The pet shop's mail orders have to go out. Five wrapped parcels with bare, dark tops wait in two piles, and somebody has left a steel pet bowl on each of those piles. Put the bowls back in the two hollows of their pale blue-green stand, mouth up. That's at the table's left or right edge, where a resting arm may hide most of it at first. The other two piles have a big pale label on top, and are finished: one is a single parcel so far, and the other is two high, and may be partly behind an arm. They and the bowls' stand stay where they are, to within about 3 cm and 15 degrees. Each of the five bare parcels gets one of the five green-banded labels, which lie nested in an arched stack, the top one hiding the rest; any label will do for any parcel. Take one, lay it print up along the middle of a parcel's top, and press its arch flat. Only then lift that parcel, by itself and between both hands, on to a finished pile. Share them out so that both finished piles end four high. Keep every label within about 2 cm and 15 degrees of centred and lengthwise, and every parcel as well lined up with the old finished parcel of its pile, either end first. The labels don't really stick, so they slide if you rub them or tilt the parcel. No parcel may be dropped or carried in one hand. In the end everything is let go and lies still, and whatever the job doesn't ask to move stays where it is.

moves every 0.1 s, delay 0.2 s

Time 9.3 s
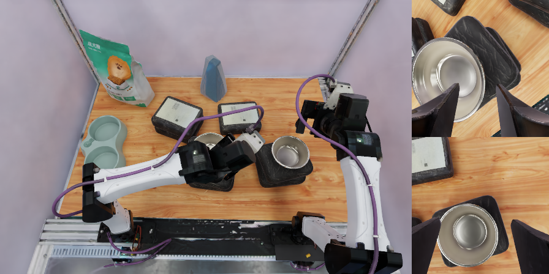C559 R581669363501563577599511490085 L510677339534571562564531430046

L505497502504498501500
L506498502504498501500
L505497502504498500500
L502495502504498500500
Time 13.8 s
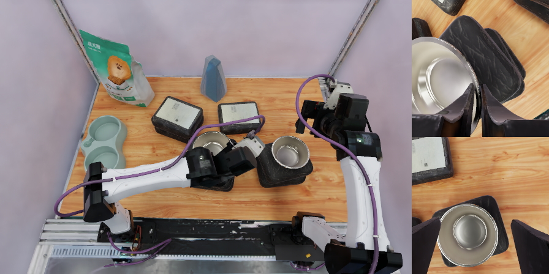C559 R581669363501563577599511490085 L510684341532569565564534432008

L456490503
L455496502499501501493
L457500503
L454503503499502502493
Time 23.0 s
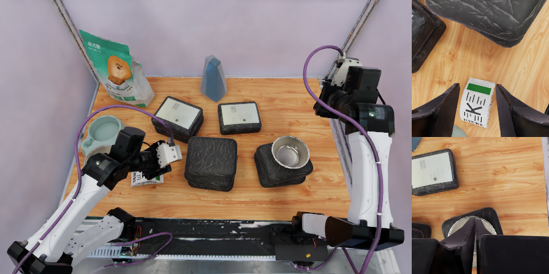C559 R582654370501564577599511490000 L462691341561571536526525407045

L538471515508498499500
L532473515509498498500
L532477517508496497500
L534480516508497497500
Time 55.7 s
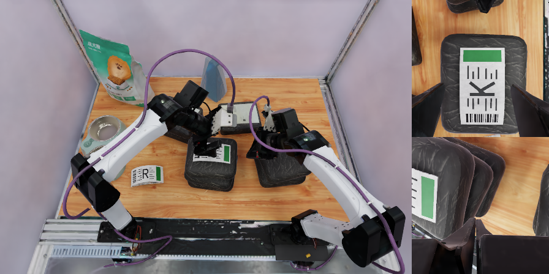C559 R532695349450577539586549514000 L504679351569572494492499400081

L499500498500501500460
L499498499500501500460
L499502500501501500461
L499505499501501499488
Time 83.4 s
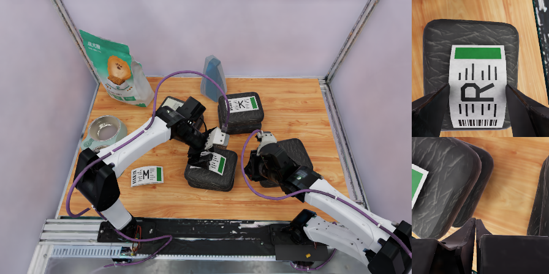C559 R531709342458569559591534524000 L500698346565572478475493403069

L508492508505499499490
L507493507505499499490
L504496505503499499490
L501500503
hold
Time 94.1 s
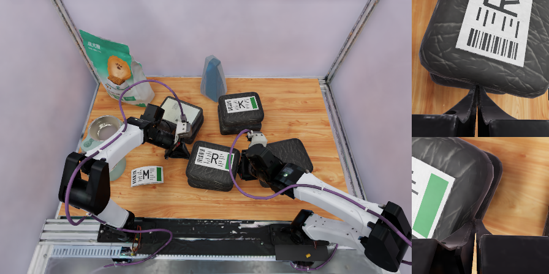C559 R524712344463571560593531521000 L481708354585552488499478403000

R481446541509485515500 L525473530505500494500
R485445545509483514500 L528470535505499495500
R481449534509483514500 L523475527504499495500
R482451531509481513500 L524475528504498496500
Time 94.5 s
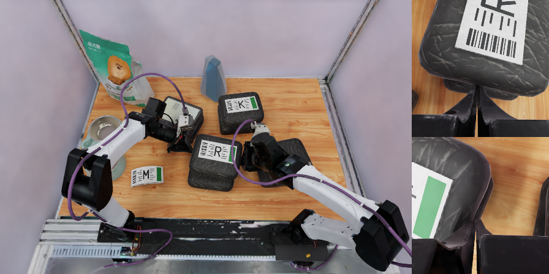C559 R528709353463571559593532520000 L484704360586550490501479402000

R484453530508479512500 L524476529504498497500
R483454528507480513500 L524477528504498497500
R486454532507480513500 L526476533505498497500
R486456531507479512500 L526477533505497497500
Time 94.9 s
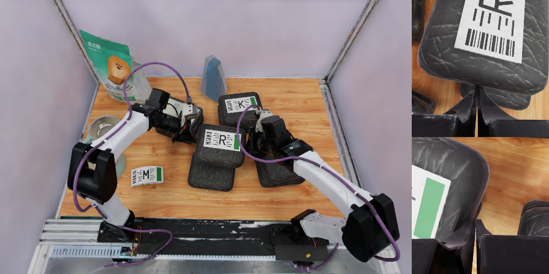C559 R532705363460571558592532524000 L488699368587550493504480402000

R484459525506480512500 L525479530505498497500
R486461529507480512500 L527481532505497497500
R487464528506479512500 L528481534505497497500
R485465524506480512500 L527482531506498497500
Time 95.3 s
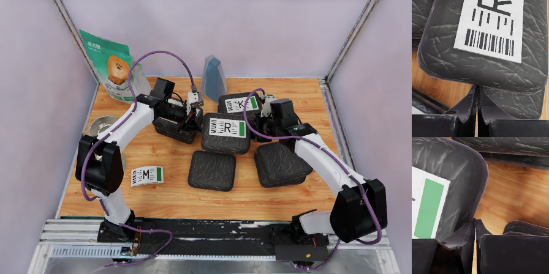C559 R537701374457571556590533528000 L492696377587549497508480402000

R486467528506480512500 L529483534507497497500
R487468528505479512500 L530484535506497497500
R485469523504480513500 L528483532507497497500
R486470526504480513500 L530484535507497497500
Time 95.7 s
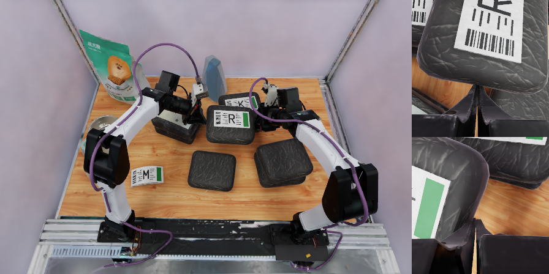C559 R541700384454571553589533533000 L496695385587550501513479403000

R486472524504479513500 L530486533506496498500
R484471520504480513500 L528485530506497498500
R485472522503480514500 L530487531505497498500
R485473522502480514500 L530489531504496498500
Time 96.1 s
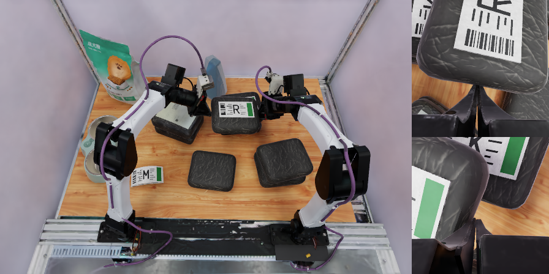C559 R546700396451571551587533538000 L501694394587550505517480404000

R483472517502481514500 L528488527504497498500
R482474516502481514500 L528490527505497498500
R481477511501482514500 L528490525505497498500
R479475506501483514500 L525488522506497498500
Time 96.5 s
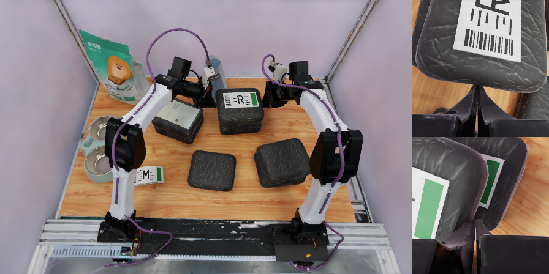C559 R551700408448570549585533542000 L506694403586550508521479405000

R477480503501483515500 L524493520506498498500
R476484498500484514500 L523497516506498498500
R474482496500485514500 L522495514506499498500
R473485494500486514500 L520498511507499498500
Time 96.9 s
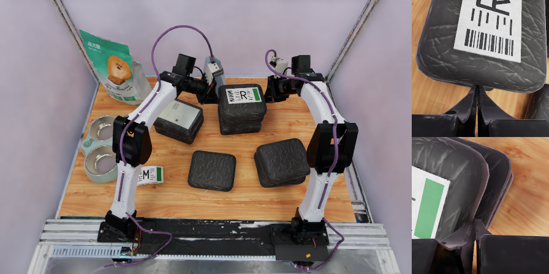C559 R553701415447571547583533546000 L509695409586550511525478405000

R472485490501486515500 L518497510508500498500
R472484489501487515500 L518496508508500498500
R472484489501487515500 L518496508508501497500
R472487489500488514500 L517498507508501497500
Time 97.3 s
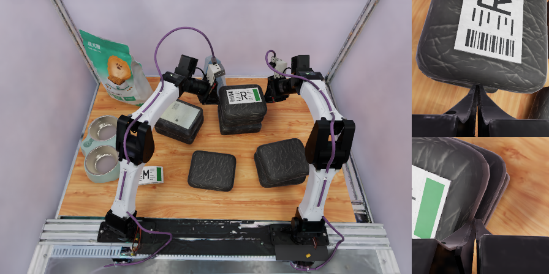C559 R554704417446571545582533547000 L510698410585552511527477406000

R471490488500488514500 L517501507507501498500
R471492488499488514500 L516502506507501498500
R472494487499488514500 L516500507508501498500
R472494486498488514500 L516500506508501498500
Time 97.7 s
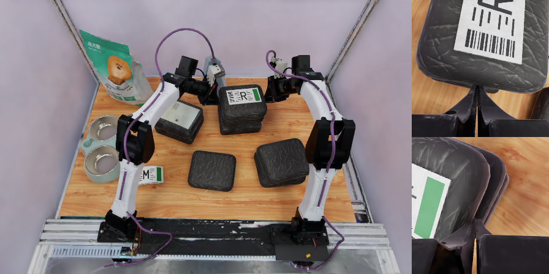C559 R554704417445571545582533548000 L510700410585552511527477407000

R472493486498489514500 L516497506508501497500
R473493486498489513500 L517494506508501497500
R473493486498489513500 L517492506508501497500
R473492485497489512500 L516491506509501497500
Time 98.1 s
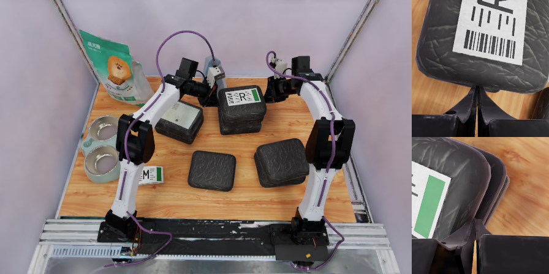C559 R554704417444570545581533548000 L510702410584553511528476407000

R473492485497489512500 L516491506509501497500
R473492485497489512500 L516491506509501497500
R473492485497489512500 L516490506509501498500
R473492485497489512500 L516490505508501498500
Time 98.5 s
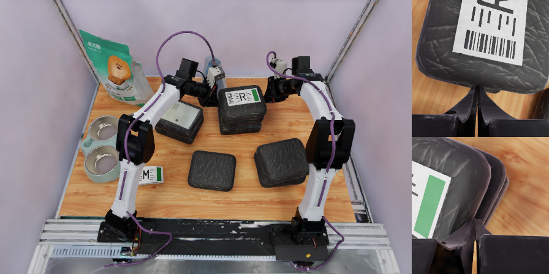C559 R554704418444569546581533549000 L510703411584552512528476407000

R473492485497489512500 L516490505508501498500
R475493485497490512500 L513489506509501498500
R478493486497491511500 L510488507509501498500
R485494488497492509500 L504488509509500499500
R491494489497494507500 L497488511509498500500
R498494491498495506500 L490488512508498501500
R504493493498496504500 L483489512507497501500
R510491495498498503500 L479489510506497502500
R515490496499499502500 L477490507504497502500
R514485497500502502500 L475487504505498502500
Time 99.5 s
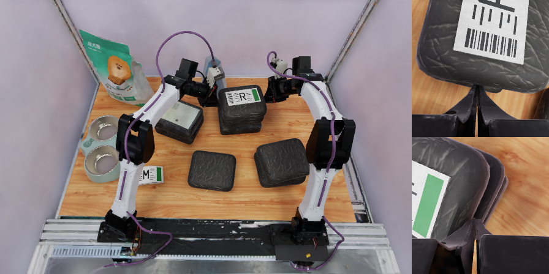C559 R555704417444569545581533549000 L509703411584553512528476407000

R514480499501504501500 L474483501506499502500
R508467496503509500500 L469479490507501503500
R504454492505514499500 L466475481509502504500
R498445482506516499500 L462472474509503504500
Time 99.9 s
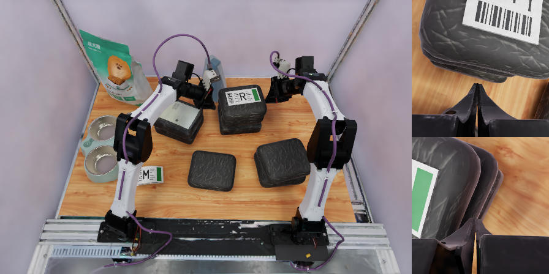C559 R558705417446571546582533546000 L504707410583555511529475408000

R495438474509516499500 L460471473510503503500
R488439471510514499500 L461474475510503503500
R485452468509513499500 L460480474509503503500
R486465465507514499500 L460483473508503504500
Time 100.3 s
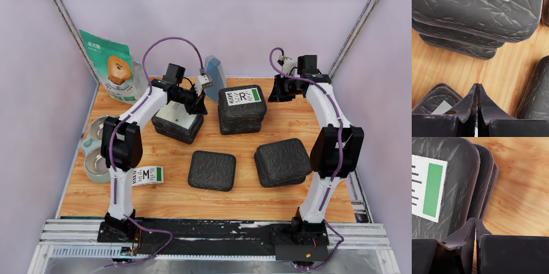C559 R559696412456572554589529534000 L495704401581558510527478406000

R487476462506515499500 L460485471507503504500
R492479472505512500500 L469485480507503503500
R492483474507512500500 L469486479507503503500
R492488473508513500500 L468489476506503503500
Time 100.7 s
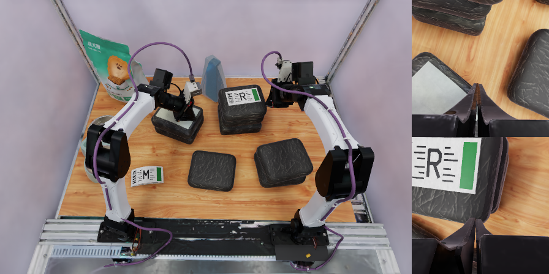C559 R553689400465571561594525524000 L484701392579561510526482405000

R490497465507514500500 L463493469505503504500
R491492472507511500500 L469491476505503503500
R492490477509512501500 L470492477506503502500
R493495478509513500500 L470498475506504503500
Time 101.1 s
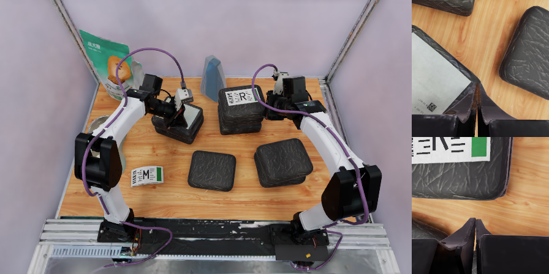C559 R549691389473571565596522516000 L476701384577563509524484404000

R491504469508515500500 L464504469504503504500
R493500476507512500500 L470501476504503503500
R495498478508514500500 L472503477505503503500
R496499479509515500500 L472508476505504503500
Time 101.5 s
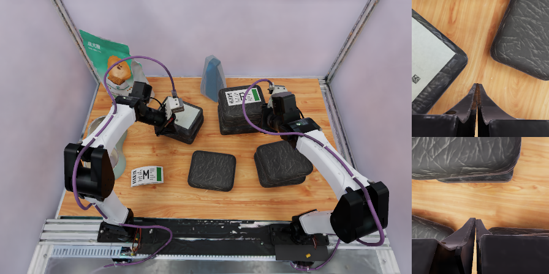C559 R545695378481569570598519508000 L467702376576564508522487403000

R493506470508516500500 L468515470504504504500
R495503476507513500500 L474510478504503503500
R498503479507514501500 L474510478505504503540
R499506480507515501500 L474513477505504503540
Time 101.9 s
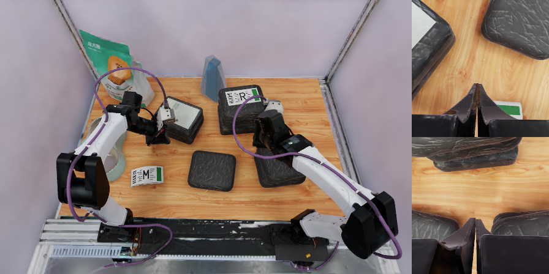C559 R540699369489567574599516500000 L459706368575566508520489403000

R496514472506514500500 L469518472504504504540
R498510478505512501500 L475513477503503503540
R501511481505511501500 L476512478504504504540
R503515482505511501500 L474514476504505504529
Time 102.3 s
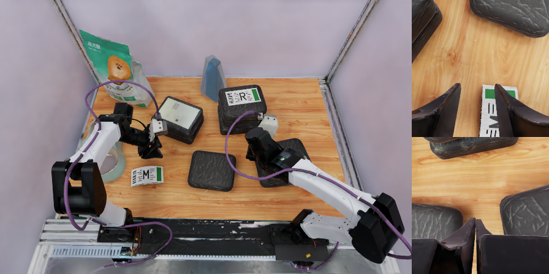C559 R537704360496565576599515493000 L452711361573568507518491402049

R500521478504508501500 L471517472504504505507
R499516482504506501500 L474513477503504504500
R500511488504506502500 L479510481503504505500
R501508493504506502500 L482509484502504505500
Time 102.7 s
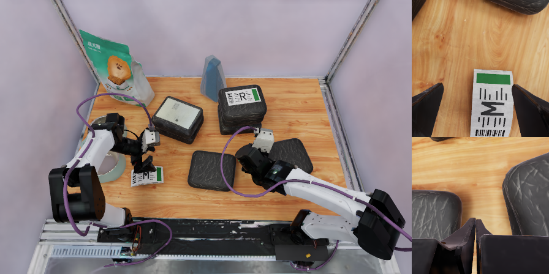C559 R535712352500564577598514489000 L445716355573568508516494402085

R500510492503505502500 L483510484501504505500
R501511493502504501500 L484509484501503505500
R502510494502504500500 L485507486500503505500
R503508496502504499500 L486506487500502506500
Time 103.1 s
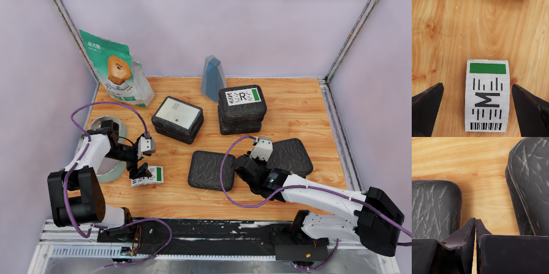C559 R533716348500562578598516487000 L442719351573568508514497401085

R503505498502503499500 L488504489499502505500
R504505499502503499500 L489505490499501505500
R504505499502503499500 L489504490499501505500
R504507498501502498500 L489505490498501505500
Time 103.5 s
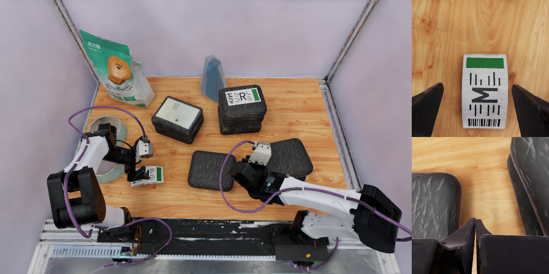C559 R532719346500562579597517486000 L440720350572569508512499401085

R504507498501502498500 L489504491498501505500
R505504500501502498500 L490504492498500505500
R505502501501502498500 L491503492498500505500
R505500501502502498500 L492503492497500505500
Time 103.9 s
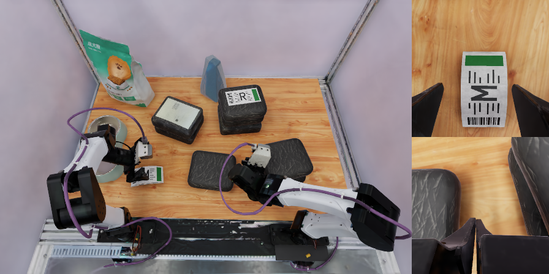C559 R532721345500562579597518486000 L440721349572569508512500401085

R506500501501502498500 L492502493498500505500
R506500501501502497500 L492502493498500505500
R506499501501502497500 L493501494498500504500
R506499501501502497500 L495501495
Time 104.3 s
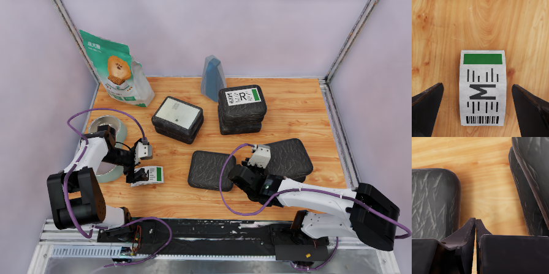C559 R532722345500561579597518485000 L439721349571570508511499401085

R505500500 L497501496
R504500499 L499501498
R502501499
hold
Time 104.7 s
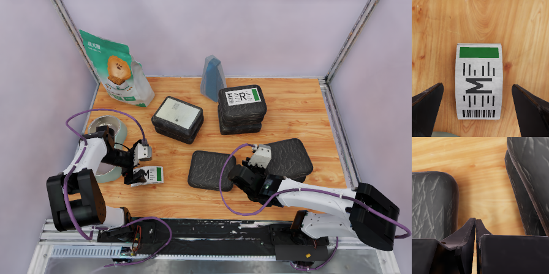C559 R533721346503560580597517484000 L437721347569572506512498401085

hold
hold
R498498500
R498498501
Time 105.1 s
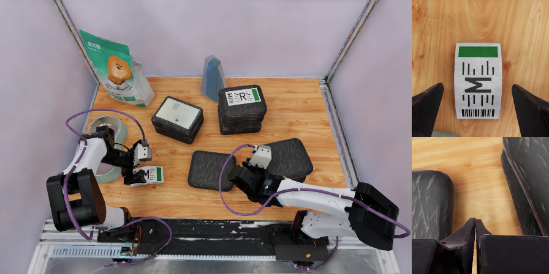C559 R534722345504561579597515484000 L437721347568573506511498401085

R498498501
R498498501
R498498501
R498498501
R498498501
R498498501
R498498501
R498498501
R499498501
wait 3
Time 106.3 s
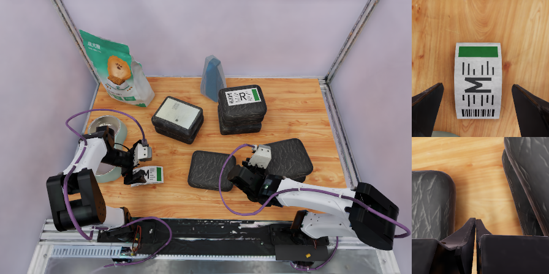C559 R534722345504561579597515484000 L437721347568573506511498401085

L501504501
L501508501
L501512500
L501514500
L501513501
L500511502
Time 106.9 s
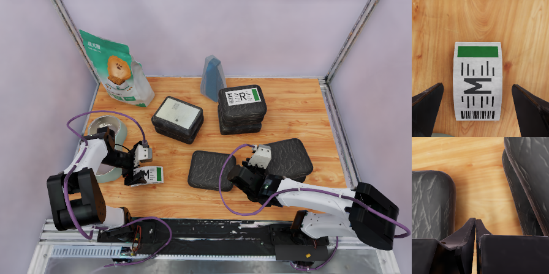C559 R534722345504561579597515484000 L437724347568573506511498401085

L500509503
L500509503
L501509502
L501509501
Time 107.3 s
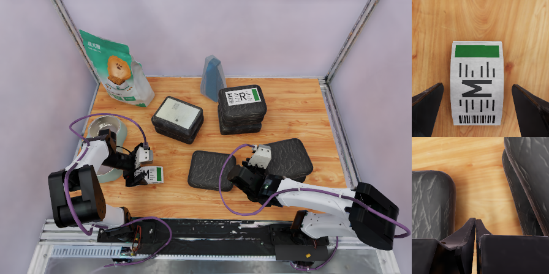C559 R534722345504561579597515484000 L437727347568573506511498401085

L501506501
L501504501
L501502501
hold
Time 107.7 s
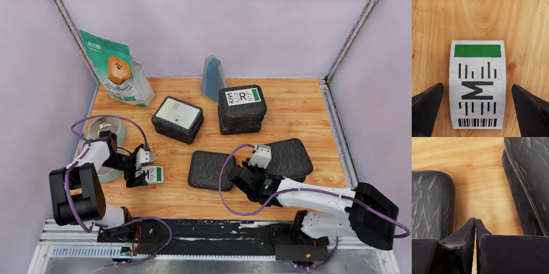C559 R534722346504561579597515484000 L437729347568573506511498401085

hold
hold
hold
hold
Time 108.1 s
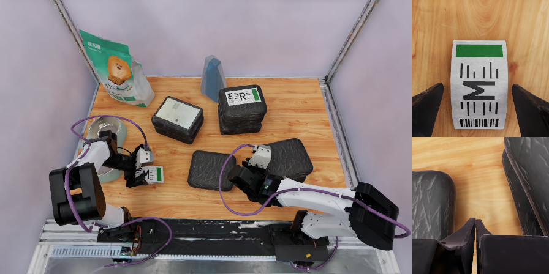C559 R534722346504561579597515484000 L437729347568573507511499401085

hold
hold
hold
L501499500500500499466
L501499500500500499466
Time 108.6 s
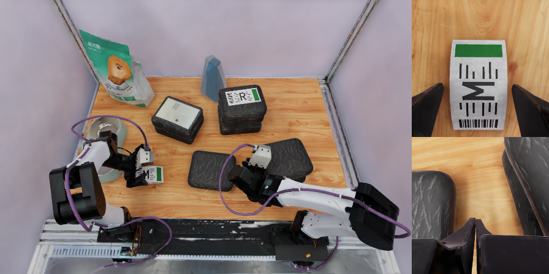C559 R534721346504561579597516484000 L437730347568573506511498401085

L500499500500500499476
L500499500500500500483
L500499500500500500483
L500499500500500500483
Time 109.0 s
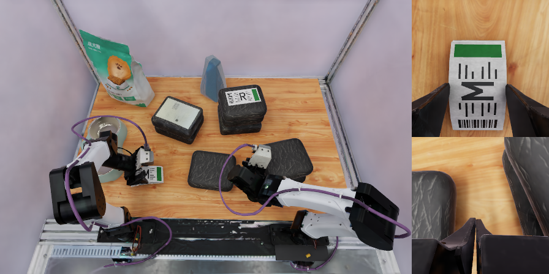C559 R533721346504561579597516484000 L437730347569572506511498401069

L500495500
L500492500
L502483500
L504474501500502500490
L513468503501503500490
L521466503502504500490
L533469499501505500490
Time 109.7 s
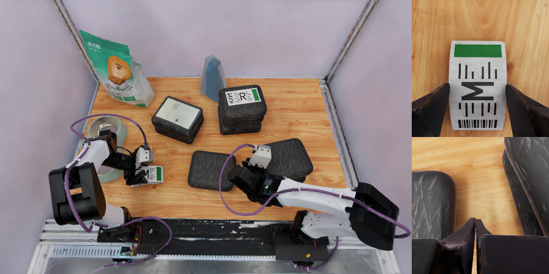C559 R533721346504561580597516484000 L437727347569572505511497401069

L538470499500504500490
L533474501500502500490
L533474505500501500490
L534474507501500500490
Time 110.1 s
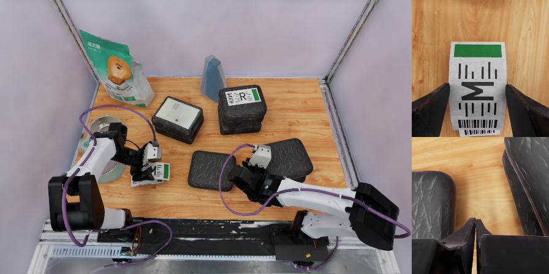C559 R533721346504561580597516484000 L447719346569572500502497400069

L538472509502501500490
L542474511503501500490
L542477512504500500490
L543481513505499501490
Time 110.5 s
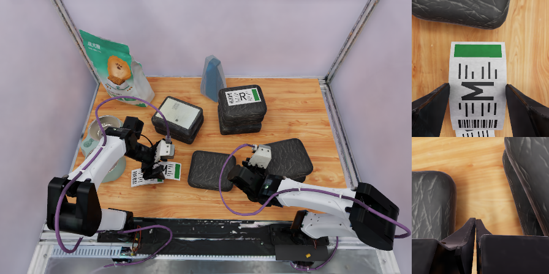C559 R533721346504561580597516484000 L459714345569572493497494400069

L543487515505499502490
L543491518505498502490
L544494520505498502490
L545496521506498502490
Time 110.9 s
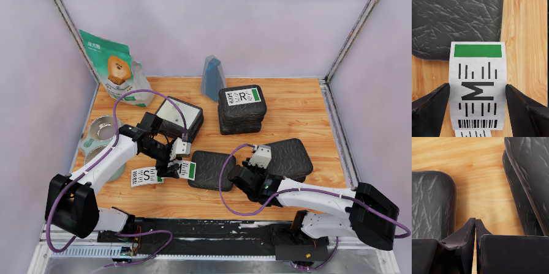C559 R533721346504561580597516484000 L473709343570571489491493401069

L546495521507498501490
L543495522508498501490
L534494522508497500490
L529494521509497500490
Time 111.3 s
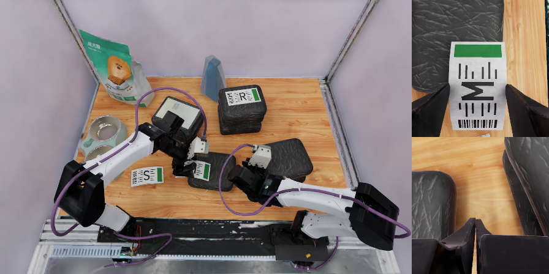C559 R533721346504561579597516484000 L487710343568572484487490401069

L525494520509497500490
L524495519509498500490
L522495519508498499490
L519495519508498499490
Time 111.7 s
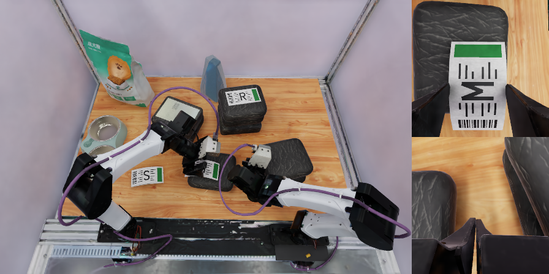C559 R533721346503561579597516484000 L494711344567572483486490401069

L517494518508498499490
L515492517509498499490
L515493516509498499490
L514494516509498499490
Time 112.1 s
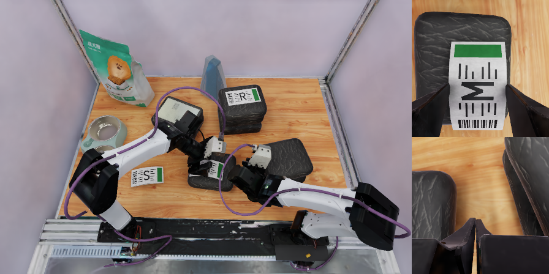C559 R533721346503561579597516484000 L498712345567572482485490402069

L515495517508499499490
L513494517508498499490
L511493517508498499490
L508492516509498498490
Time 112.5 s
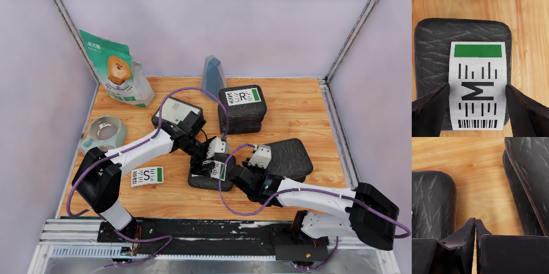C559 R533721346503561579597516484000 L500713345566572482484490402069

L508491516509498498490
L508492515509498498490
L507492515508498499490
L506492513507498499490
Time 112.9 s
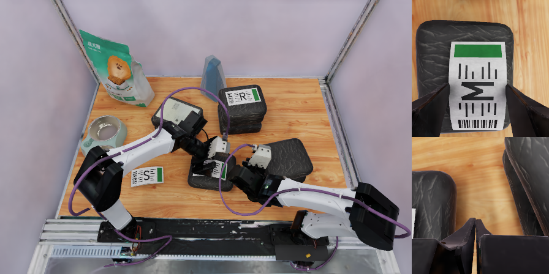C559 R533721346503561579597516484000 L501713346567572482484491402069

L505493510505498499490
L502497506503499500490
hold
hold
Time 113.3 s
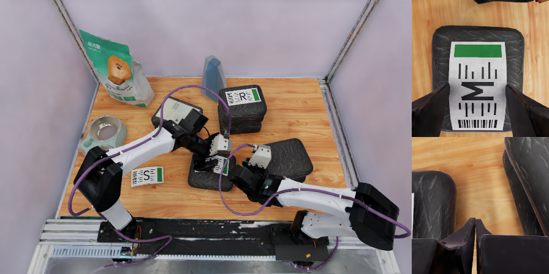C559 R533721346503561579597516484000 L503711349568573488485497401069

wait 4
L499501498
L499501498
L499501498
L499501498
L499501498
L499501498
hold
hold
L501504497
L503507496500502500490
L504514496
L504522496
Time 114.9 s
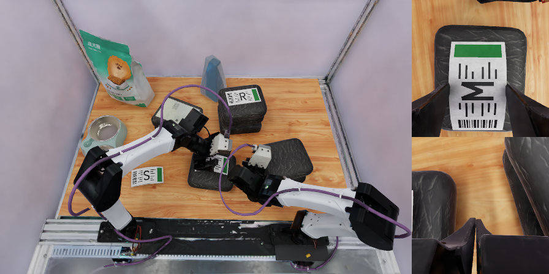C559 R533721346503561579597516484000 L503711349567573489486498401069

L502525498
L501524500
L502515502
L503509503
